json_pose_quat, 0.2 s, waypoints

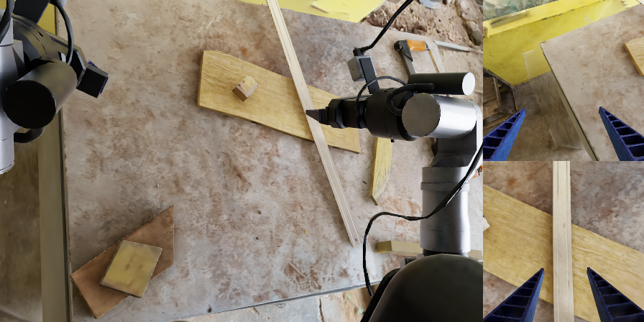R 581 -202 45, 43 26 -86, 52 -86 0, 61. L 409 303 158, 71 -7 -70, -9 -100 0, 103. Camera 70 238 706, 42 -36 -83, 16 -88 46
{"right": {"position": [0.581, -0.202, 0.045], "rotation": [0.071, -0.930, -0.258, -0.253], "gripper": 0.061}, "left": {"position": [0.409, 0.303, 0.158], "rotation": [0.018, 0.922, -0.042, 0.384], "gripper": 0.103}}

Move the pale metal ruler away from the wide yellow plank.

{"right": {"position": [0.583, -0.198, 0.039], "rotation": [0.071, -0.930, -0.259, -0.251], "gripper": 0.060}}
